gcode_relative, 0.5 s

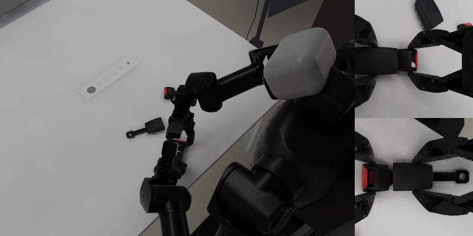R 387 54 21, -11 19 -98, 87 50 0, 50. L 346 123 21, 34 -58 -74, -87 -50 0, 49. Camera -40 489 1216, 37 -37 -85, -70 -71 0

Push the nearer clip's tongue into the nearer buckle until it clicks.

T1 G91 G1 X0.2 Y-0.3 Z-0.5 A0.3 B-0.1 C-0.1 S74.0
T2 G91 G1 X-0.6 Y-0.3 Z-0.3 A0.1 B0.1 C0.0 S74.3
